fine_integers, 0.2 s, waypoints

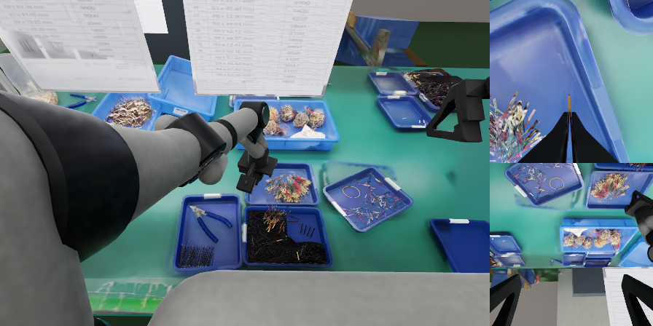R 319 -242 409, 54 4 -84, -3 100 2, 90. L 532 19 20, -1 0 -100, 37 93 0, 3. Base. Camera 62 58 615, 68 0 -74, 1 -100 1
31892,-24234,40860,-285,25725,421,8951,53216,1924,2048,-5940,-30794,41,326,0,0,0

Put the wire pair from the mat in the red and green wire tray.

31891,-24148,41046,-323,25699,412,8940,53358,1906,2117,-5949,-30840,-6,0,-10,2,1
